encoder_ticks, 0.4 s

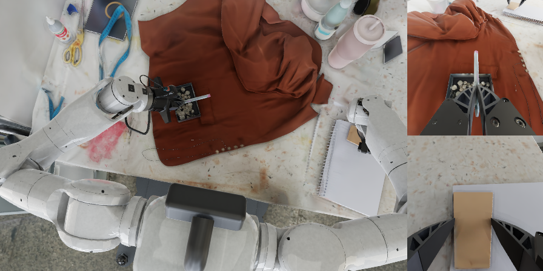R joints -12 -20 -20 -85 162 -34 -71, 361 -518 35, -8 -48 -88, -99 15 0, 70. L joints 81 -24 -59 -120 -35 41 -32, 348 135 92, 27 -56 -79, -90 -45 1, 8. Camera 98 10 1072, 15 3 -99, 19 -98 0
1911,1820,1818,1084,3890,1657,1235,70,2971,1778,1381,678,1651,2515,1686,8

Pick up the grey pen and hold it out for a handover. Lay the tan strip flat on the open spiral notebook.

1880,1823,1859,1084,3871,1660,1223,29,2656,1580,1604,846,1874,2436,1364,0
